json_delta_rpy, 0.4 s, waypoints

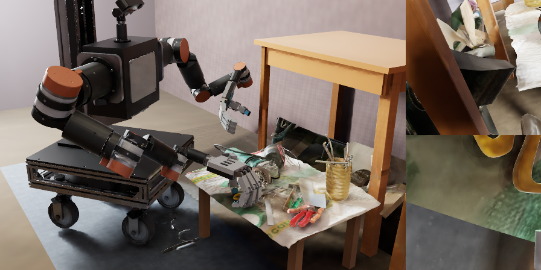R 566 -176 19, 0 -4 -100, -67 74 -3, 57, tips -99 -53 143, -119 -140 144, -87 -149 140, -47 -143 129. L 399 485 125, 94 3 -33, 2 -100 -2, 145, tips -104 35 147, -157 205 127, -127 222 126, -95 235 127. Camera 991 -1738 854, -32 88 -34, 94 34 0

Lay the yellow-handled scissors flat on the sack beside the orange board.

{"right": {"position": {"x": 5.1, "y": -32.3, "z": 37.3}, "rotation": {"roll": 0.1, "pitch": -0.1, "yaw": -0.1}, "grip": 0.38, "thumb": {"thumb_x": -0.2, "thumb_y": -0.4, "thumb_z": -0.2}, "index": {"index_x": 0.2, "index_y": 0.3, "index_z": 0.0}, "middle": {"middle_x": 0.1, "middle_y": 0.1, "middle_z": 0.0}, "ring": {"ring_x": -0.4, "ring_y": -0.6, "ring_z": 0.3}}, "left": {"middle": {"middle_x": 0.0, "middle_y": -0.1, "middle_z": 0.0}}}
